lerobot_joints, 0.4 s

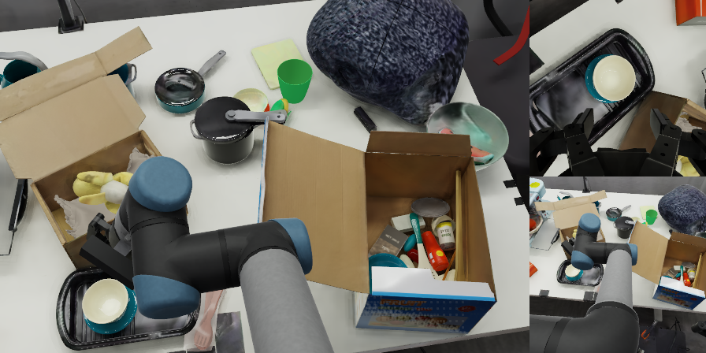R joints -176 -90 122 -128 -68 -141, 442 254 148, 8 37 -92, 55 76 36, 63. Camera 3 67 1052, 54 -7 -84, -12 -99 0
{"j1.pos": -176.3, "j2.pos": -90.3, "j3.pos": 121.6, "j4.pos": -127.6, "j5.pos": -68.5, "j6.pos": -141.0, "grip.pos": 74}

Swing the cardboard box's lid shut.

{"j1.pos": -183.7, "j2.pos": -68.6, "j3.pos": 92.4, "j4.pos": -105.9, "j5.pos": -54.6, "j6.pos": -118.6, "grip.pos": 75}
